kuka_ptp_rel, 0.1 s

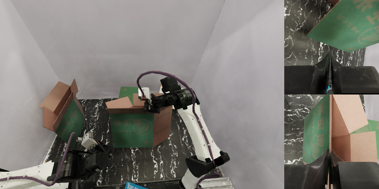R joints 24 99 128 -79 -46 -59, 298 -64 380, 13 83 -54, 96 3 27, 2. L joints -75 54 54 -56 -49 -98, 159 105 222, 83 -16 -54, 27 -73 63, 0. Camera -78 -56 867, 71 0 -71, 2 -100 1

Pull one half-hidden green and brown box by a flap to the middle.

R: PTP_REL {A1 0.07, A2 0.41, A3 0.89, A4 -0.51, A5 0.14, A6 0.09}
R: GRIP(0.0)
